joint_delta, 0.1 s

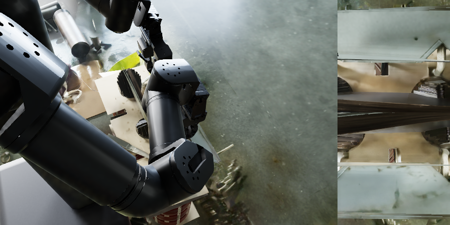R joints -41 -32 80 -105 30 71 71, 354 -126 148, 0 -2 -100, 100 -1 0, 2. L joints -37 40 -74 -106 -27 61 -68, 359 169 140, -1 -2 -100, -100 1 1, 1. Camera 112 -522 974, 22 50 -84, 91 -41 0

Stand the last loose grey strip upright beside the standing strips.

R484479529422527564534498 L494537485409474559466499
